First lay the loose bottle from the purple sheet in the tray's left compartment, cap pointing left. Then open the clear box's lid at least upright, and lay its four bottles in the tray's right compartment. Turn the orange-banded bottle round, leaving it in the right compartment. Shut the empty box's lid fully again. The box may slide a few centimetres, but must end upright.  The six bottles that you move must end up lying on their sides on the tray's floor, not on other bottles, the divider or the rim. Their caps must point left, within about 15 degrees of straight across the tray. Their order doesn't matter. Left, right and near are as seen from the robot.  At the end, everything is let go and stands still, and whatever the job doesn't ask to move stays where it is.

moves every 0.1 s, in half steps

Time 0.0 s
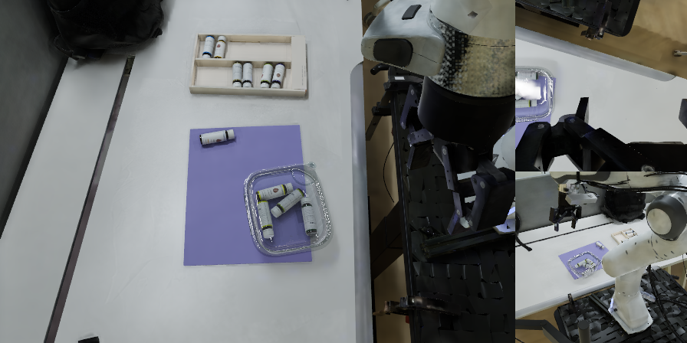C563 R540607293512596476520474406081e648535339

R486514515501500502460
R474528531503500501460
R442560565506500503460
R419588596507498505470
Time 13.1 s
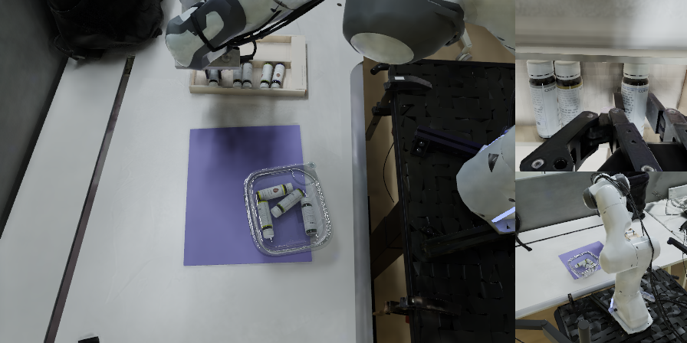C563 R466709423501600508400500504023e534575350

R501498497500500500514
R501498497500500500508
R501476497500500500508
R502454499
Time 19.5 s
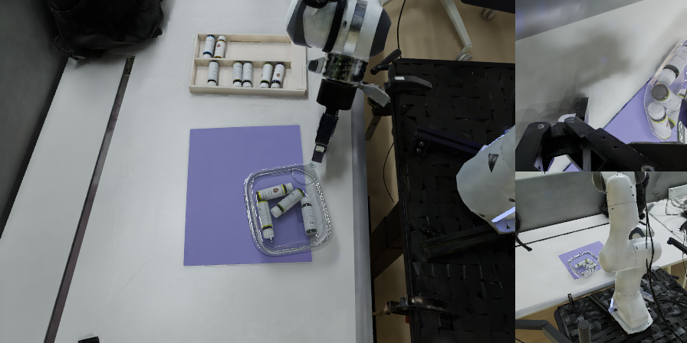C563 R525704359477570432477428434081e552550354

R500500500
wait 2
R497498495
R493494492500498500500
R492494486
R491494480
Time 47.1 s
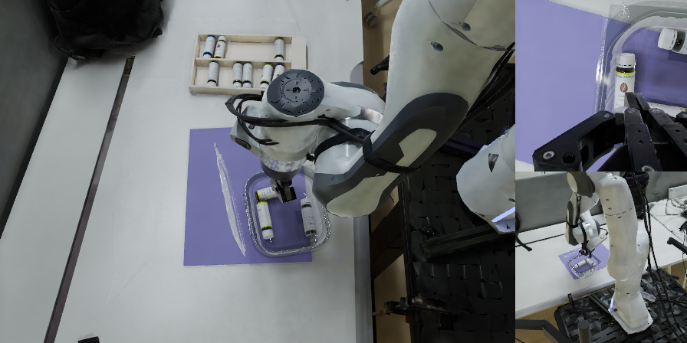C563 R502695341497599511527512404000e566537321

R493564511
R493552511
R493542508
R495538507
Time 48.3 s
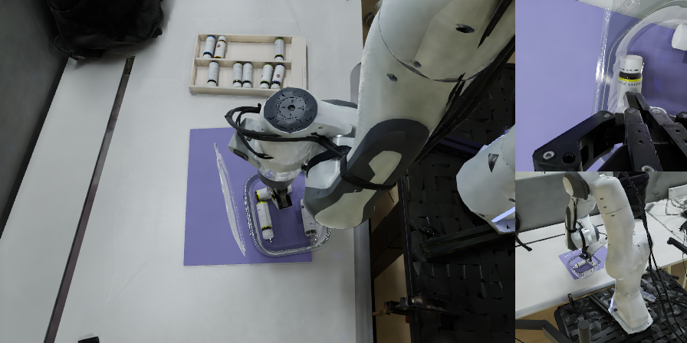C563 R500704342497599512528512405000e558543320

R505514504
R506514503
R508514498
R509514492
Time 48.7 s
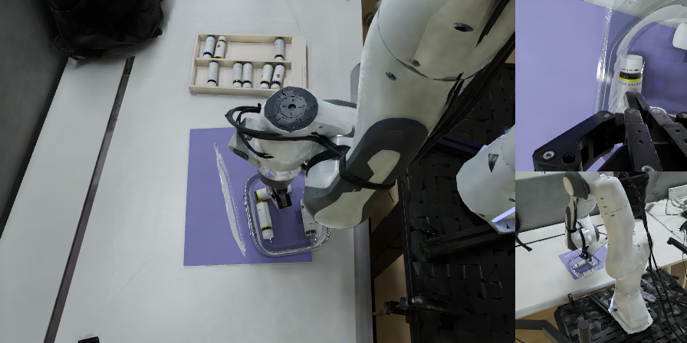C563 R500704342496599511528512405000e557543320

R513514486
R514514480
R515512478
R517512474
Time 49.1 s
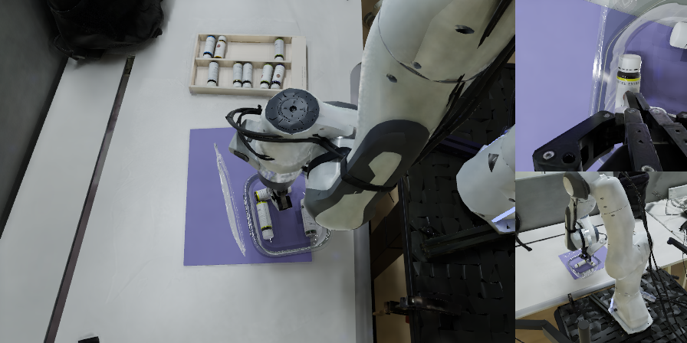C563 R500704341496599511529512405000e557543320

R517512474
R518510476
R519504480
R518498483
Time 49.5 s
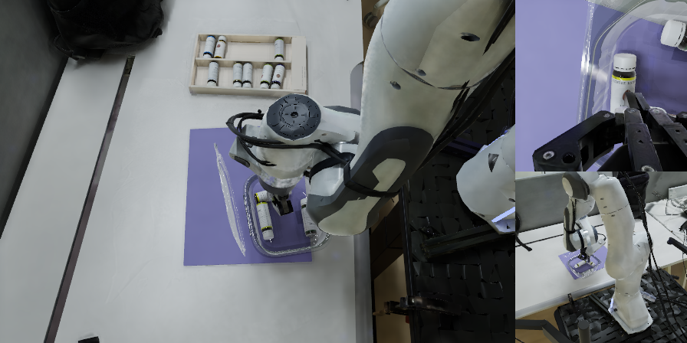C563 R500704338496599511530512405000e558543319

R517488486
R515478489506504499500
R509468492518504504500
R506460490532504507500
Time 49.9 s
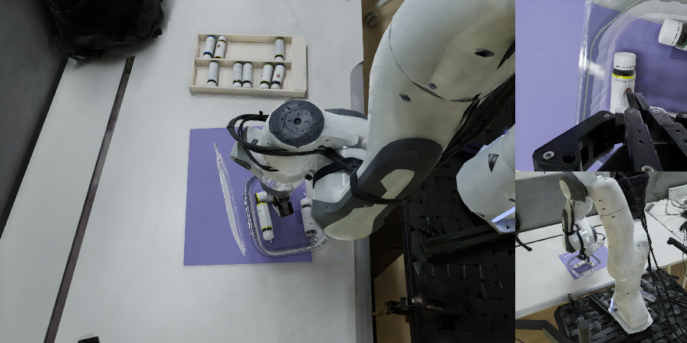C563 R500702338494599516529517406000e560543313

R506460483537504509500
R505464481540502510500
R503474489534502508500
R501480502528502505500
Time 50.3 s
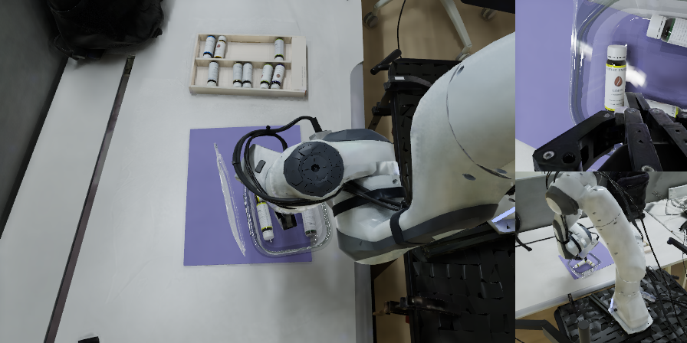C563 R500698334490594531528533410000e569545297

R498486513518502504500
R498488517512504500500
R498488513507504501500
R497486506
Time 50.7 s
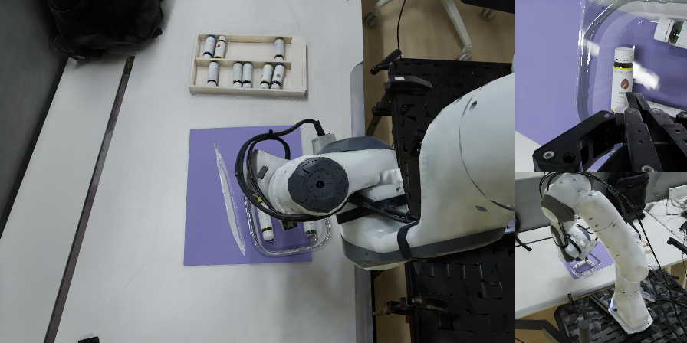C563 R500697336489592537527538412000e571547291

R497486502
R498490497
R502494495
R502498495
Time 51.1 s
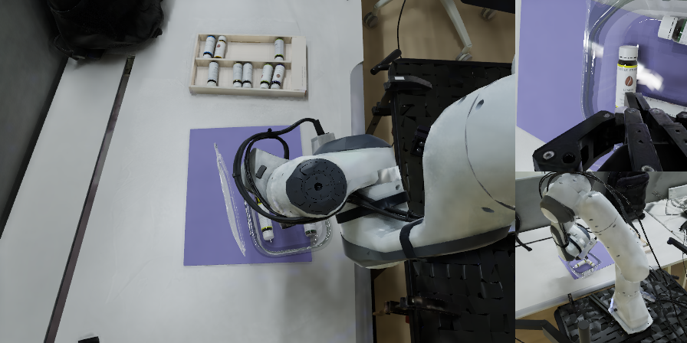C563 R500696336489592538526540412000e572547290

R502498496
hold
hold
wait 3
R506508503497500499531
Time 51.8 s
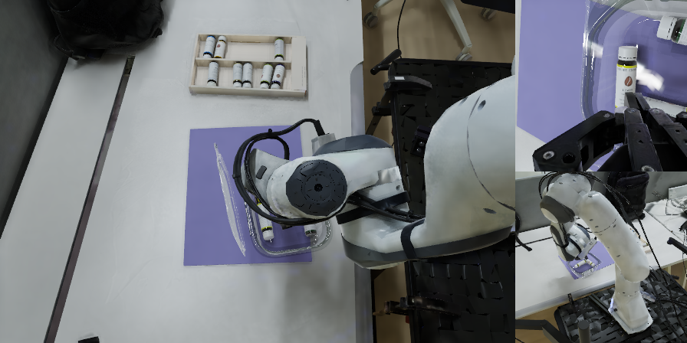C563 R500696336489592539526540412001e572547290

R509518508497500499531
R511530515497498499528
R512540521497498499519
R504544523498498501510
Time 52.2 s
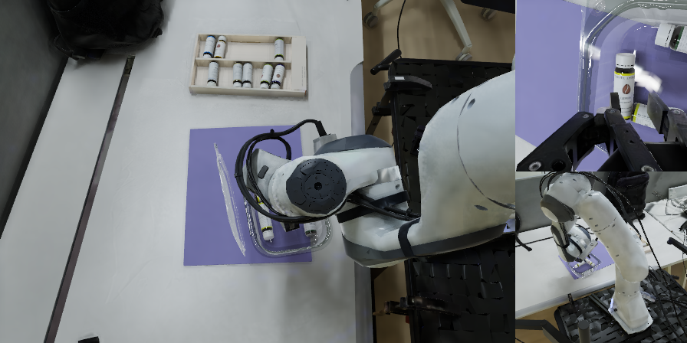C563 R502698337491592538525539411029e570548291

R499546526
R495546524
R491544521501494502500
R488542519501494502500
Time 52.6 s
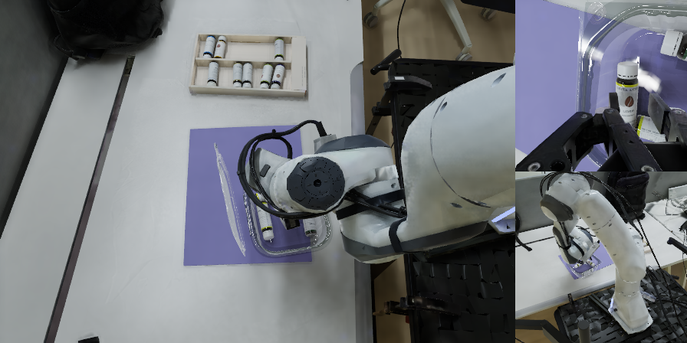C563 R502703339491592537525538411030e566550292

R488540519501494502500
R490532515
R492526514
R493520508
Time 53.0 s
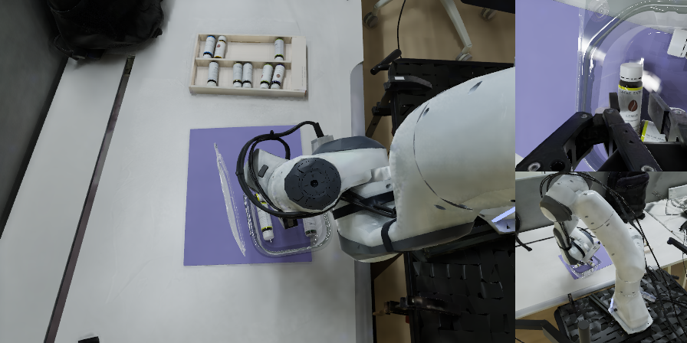C563 R502705340491592537525538411030e563552292

R495518507
R495516507
R495516507
R496516509
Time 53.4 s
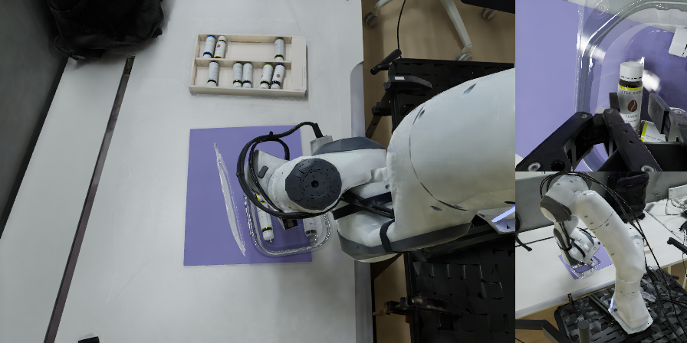C563 R501706341490592537526538411030e562553292

R498512508
R498506504
hold
hold
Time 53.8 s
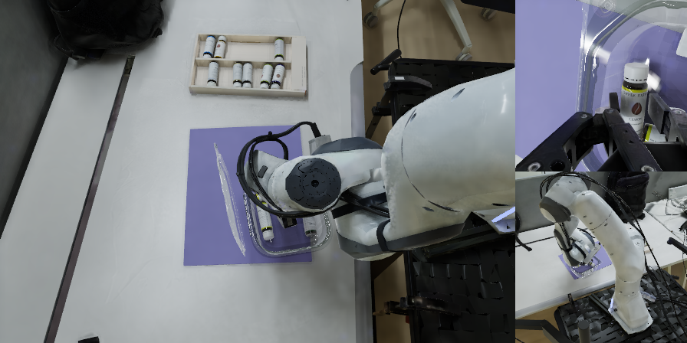C563 R501707341489592537527539412030e561554292

hold
hold
R502502499500502500469
R502502499500502500469
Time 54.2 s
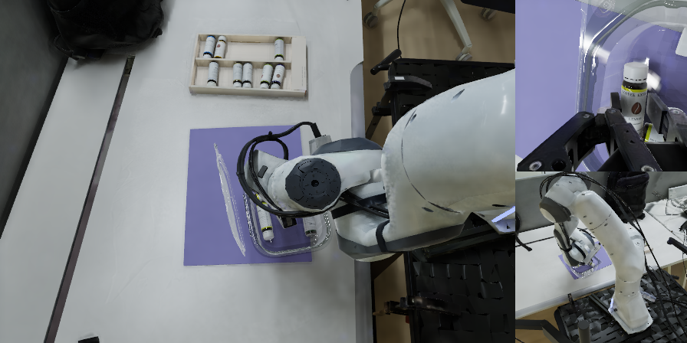C563 R501707341489592537526539412025e561554292

R502502499500500500472
R502500499500500500477
R502500499500500500478
R502500499500500500478
R504478491
R506456483
R512420468
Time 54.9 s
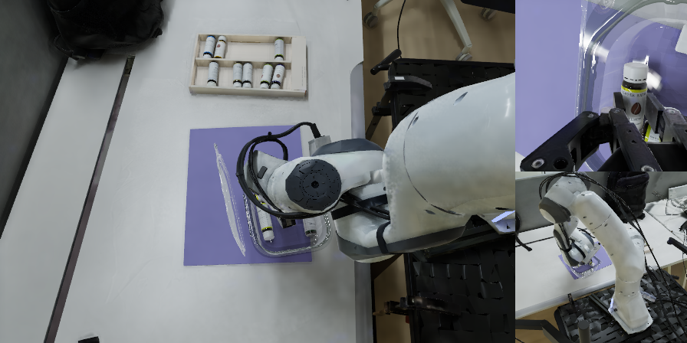C563 R500706341488592538527540412022e563553291

R520388454
R534366462
R550360474494504497490
R564400544491506496490
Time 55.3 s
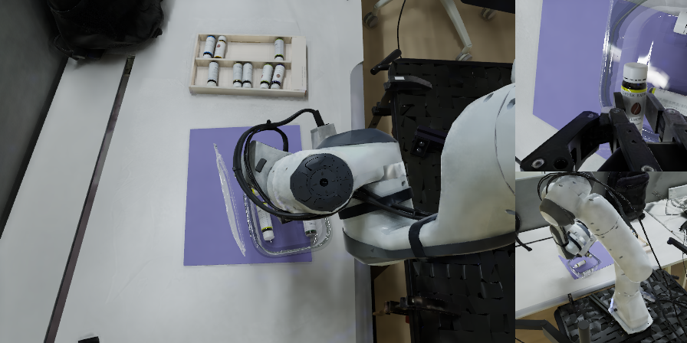C563 R499688339486590541527544414022e577545289

R572444606490504494490
R569484659488512495490
R552496682487518501490
R527504685482542513490
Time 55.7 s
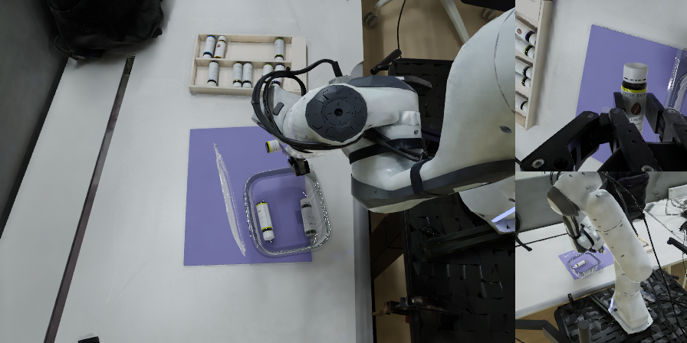C563 R507684363490590542520543412022e575540299

R507508678476562523490
R488512670475588533490
R470510666474606540490
R457508667476620543490
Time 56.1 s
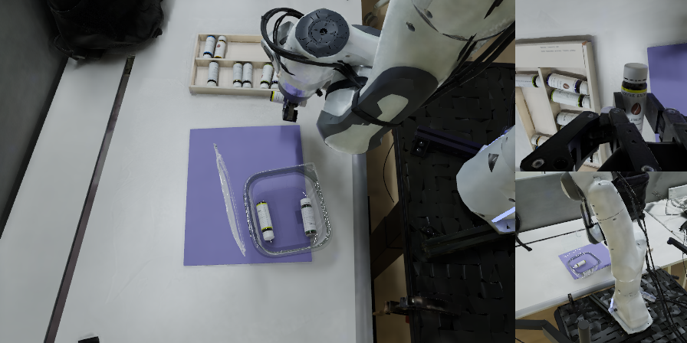C563 R509687392495593537475535410022e562541319

R452508667479624544490
R456512670481628540490
R460518672483628535490
R462524664485622531490
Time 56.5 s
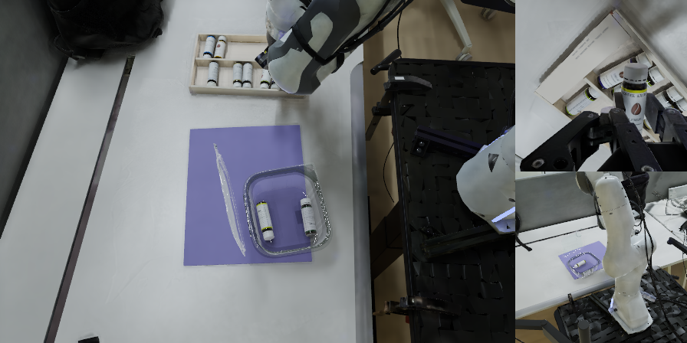C563 R505688419496595531419516443022e553545336

R462528657488616527490
R465528633491600521490
R467526613491586517490
R469520580495564512490
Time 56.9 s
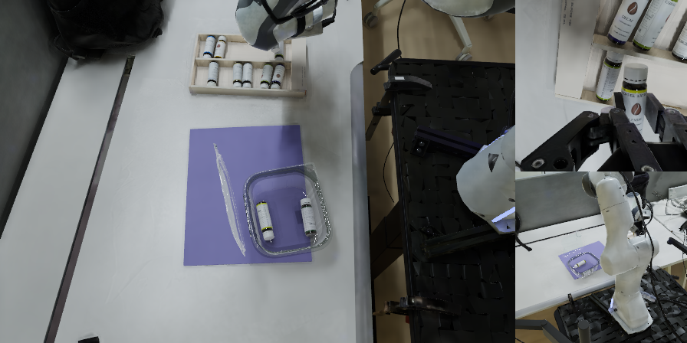C563 R502691439500596527401503488022e545555345

R475514558496548509490
R481506531498528504490
R487500514497516502490
R492494502497510499490
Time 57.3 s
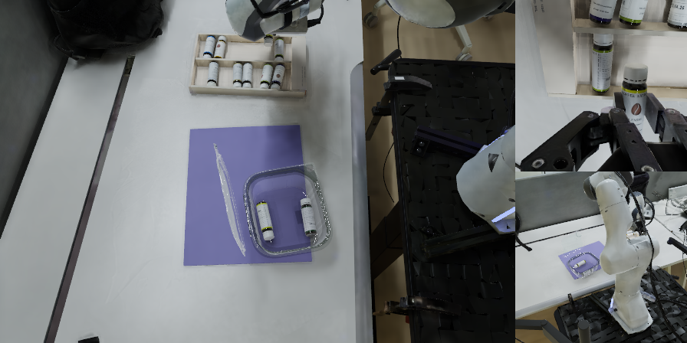C563 R500693445501596527400500502022e542560348

R495492498497506499490
R496490498
R499490498
R499490498
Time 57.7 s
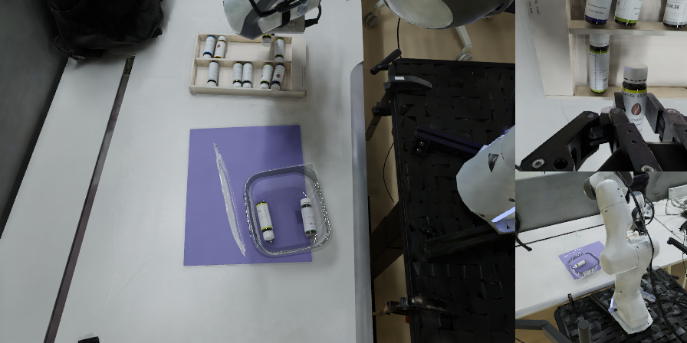C563 R499693445501597526400500504022e541560348

R501490497
R502494496
R502496495
R502498495
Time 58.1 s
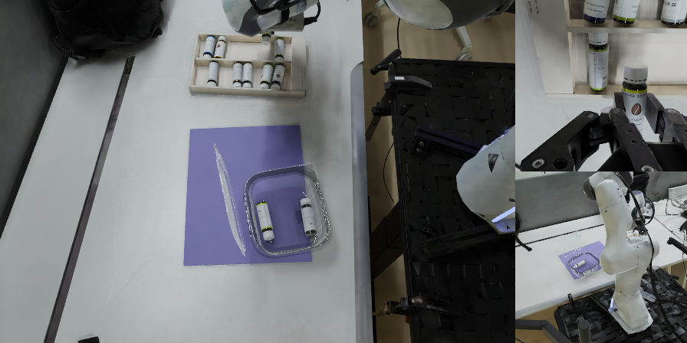C563 R499692445501597526400500505022e542560347

R502498496
R505498497
R506500499
R506500499
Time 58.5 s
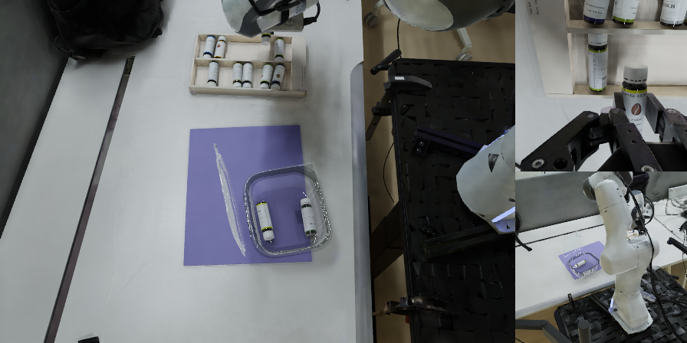C563 R499692445502597526400500505022e541560347

R504500500
hold
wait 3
R496514498
R495532496
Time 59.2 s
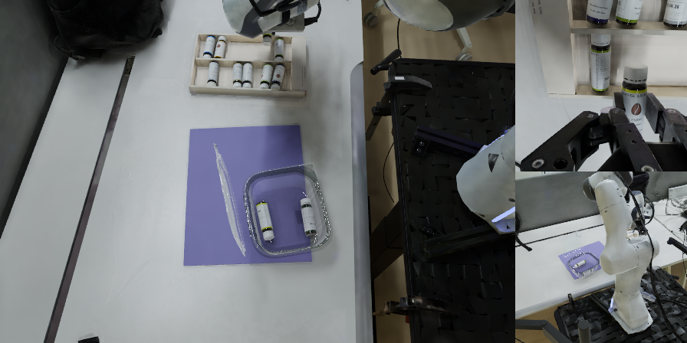C563 R499693445502597526400501504022e541560347

R493550495
R491566496
R490564503
R490558510
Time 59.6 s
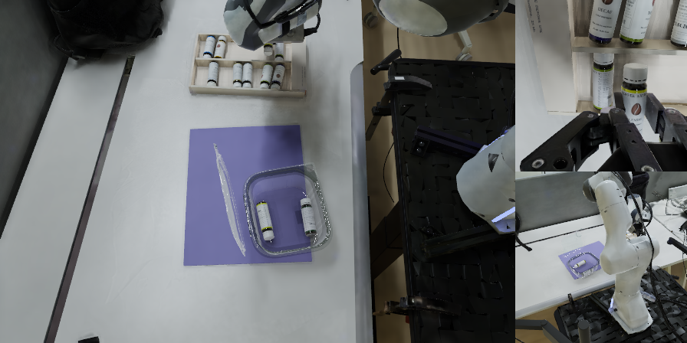C563 R500699442504597525400503504022e540562347

R487542510501504506490
R484530504501504506490
R483526498499504507490
R483524494499502507490
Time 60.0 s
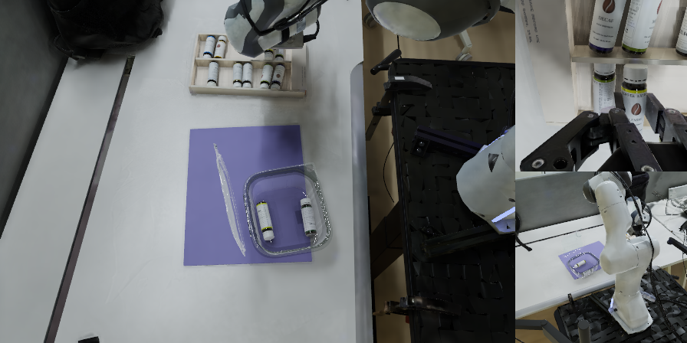C563 R500702441504597525400503504022e539564348

R484528500492502507490
R488534502486502508490
R489538504479502507490
R489540504472502507490
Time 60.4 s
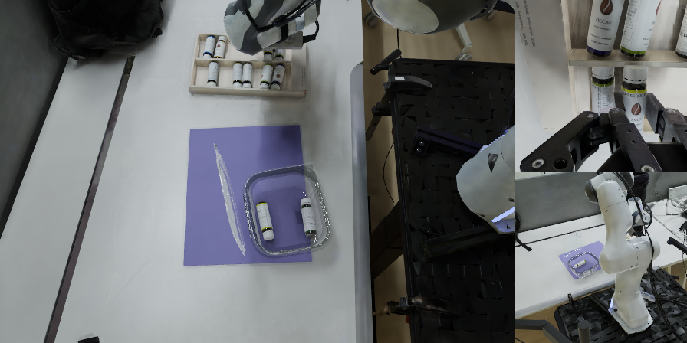C563 R500704441503598521400502506022e539565351

R486536503472500507490
R483530503476498507490
R481526504483498507490
R482522501490498506490
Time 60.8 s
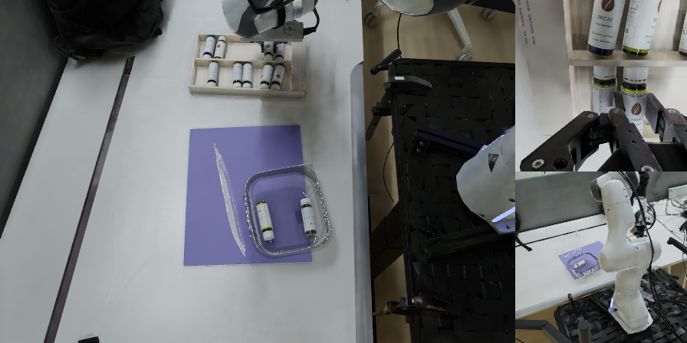C563 R500705441503599511400502506022e541565356

R483522498493498504490
R483522498494498506490
R486522499496498505490
R490520503
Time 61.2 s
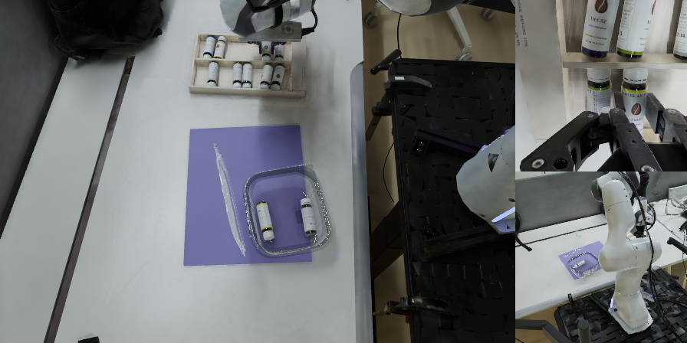C563 R499706441501600510400501505022e541566357

R494514501
R497508502
hold
hold
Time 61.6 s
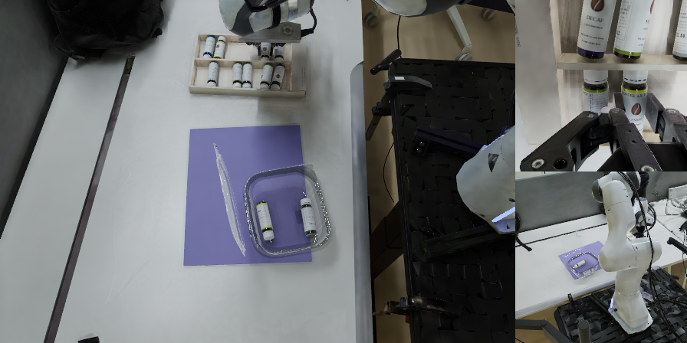C563 R498708441500600509400500505022e540567358

hold
hold
hold
R502500499500500500514
R502500499500500500509
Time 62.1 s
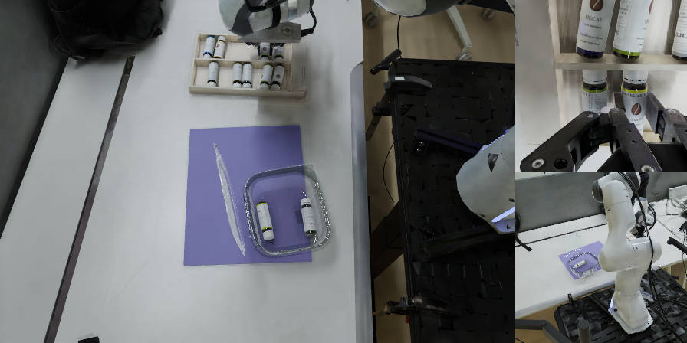C563 R498708441500600509400500505022e540567358

R502478499500500500509
R502456499500500500508
R504420486
R507386471498500501500
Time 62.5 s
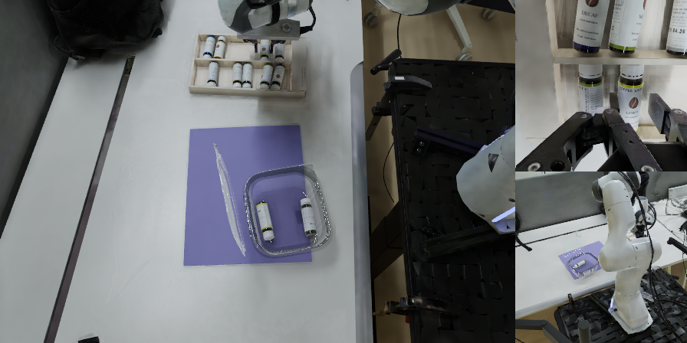C563 R497705442499600509400499505031e541565357

R514388411496496505500
R523406354493492511500
R535432306491490512500
R541448284493488516500
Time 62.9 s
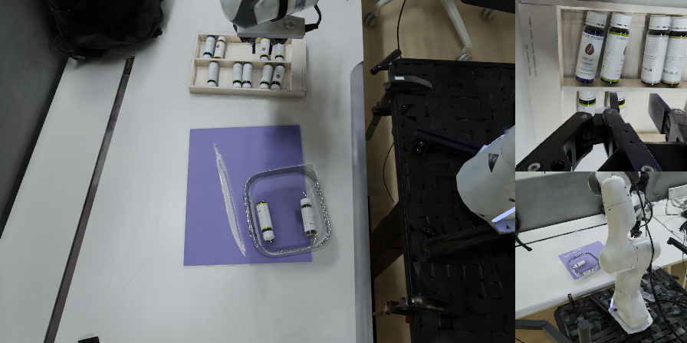C563 R496694426494600506400494502031e548553350

R542454278495486519500
R543454280494486522500
R545452288494486522500
R545450295494486522500
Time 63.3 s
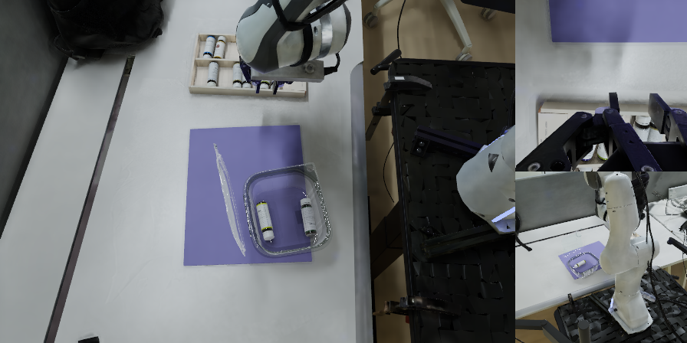C563 R497692395485599501401485495031e559541342

R543450301497488523500
R543454303497488523500
R545460307498486522500
R542466322500486521500
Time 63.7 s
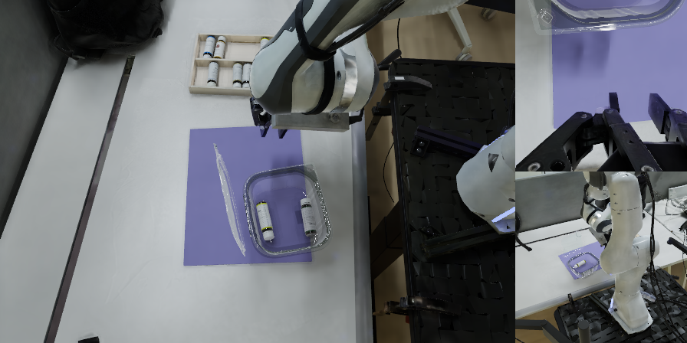C563 R500688364473596496404473491031e568535336

R536470376502490515500
R532476390502490512500
R528480395502492512500
R522484421503494510500
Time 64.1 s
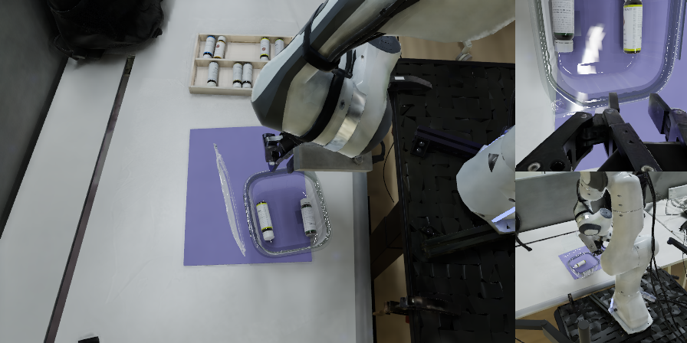C563 R504687344467594493407466487031e571533331

R516484427503494510500
R512484431505494509500
R511484446505496509500
R510484460504496507500
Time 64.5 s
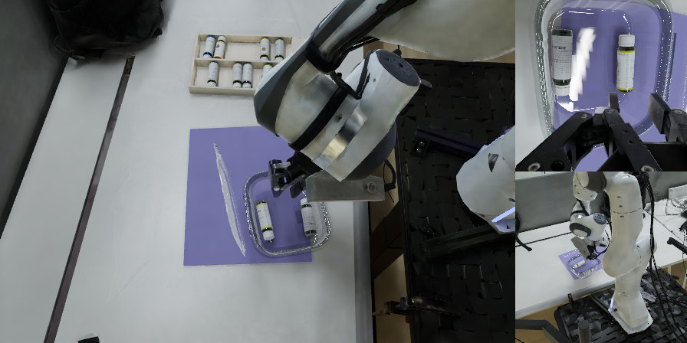C563 R505687331463592491409462484031e572533327

R507486484505498504500
R508486502
R507486512
R508488514
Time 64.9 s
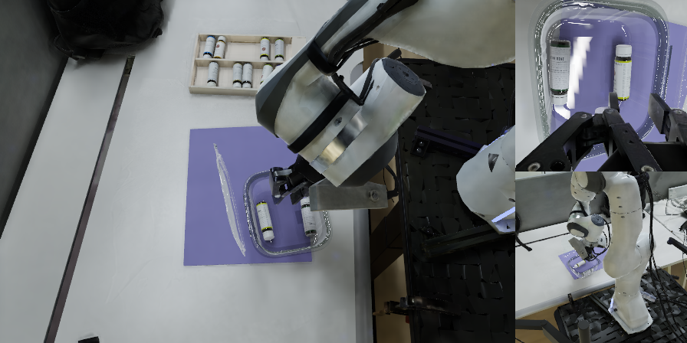C563 R505686329462592492410461483031e572533325

R508488514
R509488511
R509488508
R509490504
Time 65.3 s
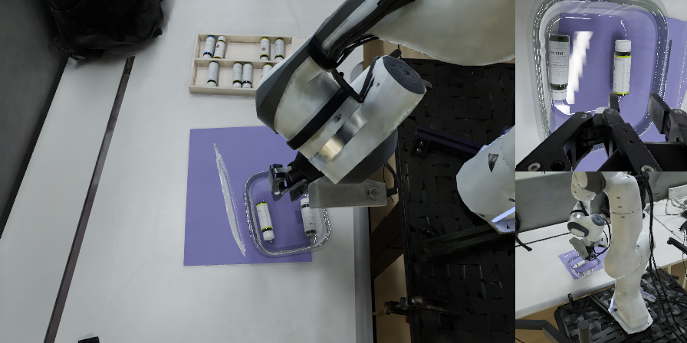C563 R504686330461592493410461483031e573533325

R510492501
R509494500
R505498502
hold
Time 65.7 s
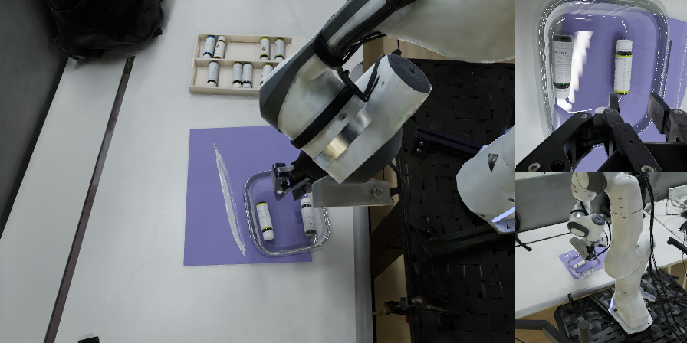C563 R506685330461592493410461483031e574532325

hold
hold
hold
R491522496
R483542491
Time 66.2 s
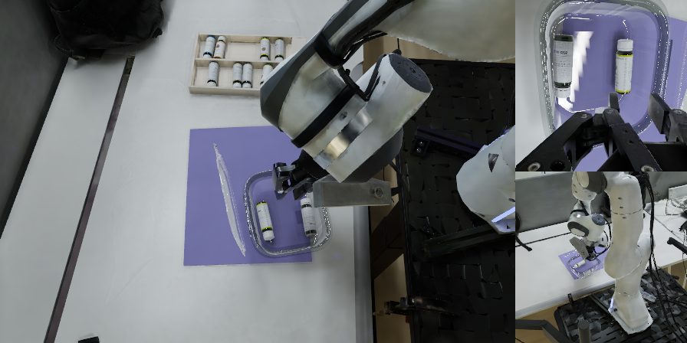C563 R506685330461592493410461483031e574532325

R473568485
R462592482
R457602485
R457604490
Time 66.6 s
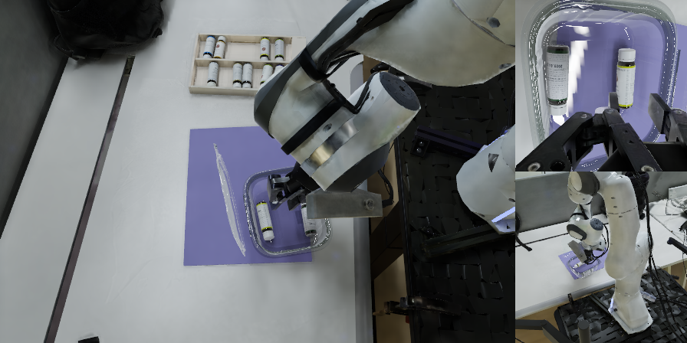C563 R503693328461592492410460484031e567537322

R461592497
R465578499
R470564501
R474554499e458546462
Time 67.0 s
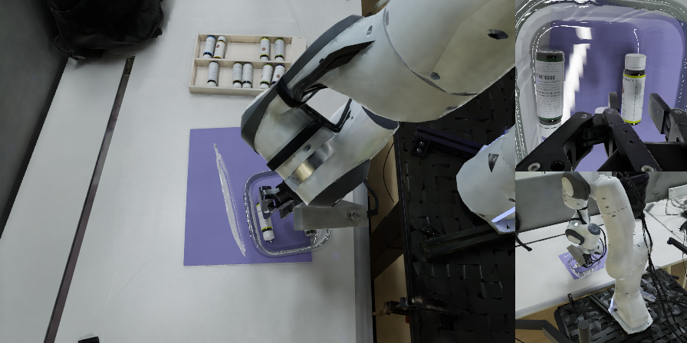C563 R500701327462592493410461483031e559543317

R477548499e465540462
R480544497
R485538494
R488532495
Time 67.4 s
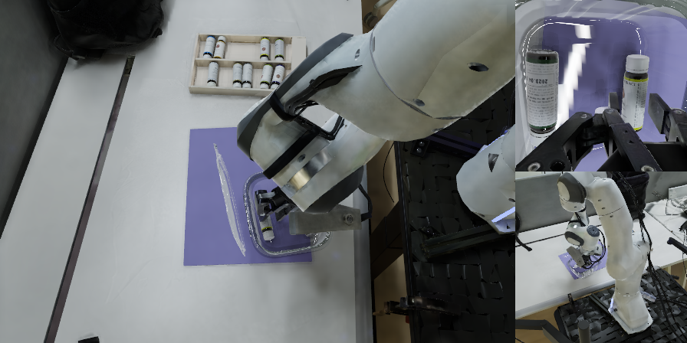C563 R498705327461592493410461482031e556546314

R490526499
R490522499
R492520498
R495518498
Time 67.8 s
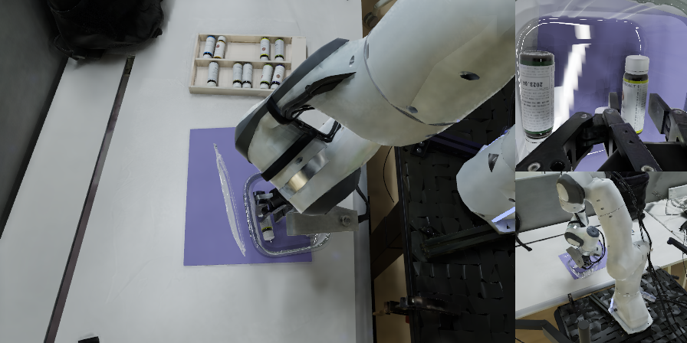C563 R497706327461592493410460483031e555547313

R497516499
R499510498
hold
hold
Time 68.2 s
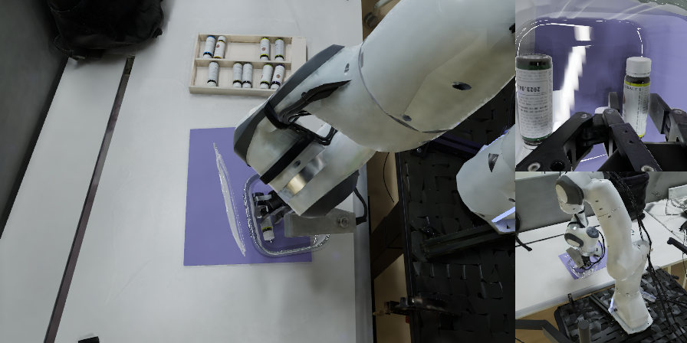C563 R496707327461592493410461484031e554548313

hold
hold
R503502501500498500469
R503502501500498500469
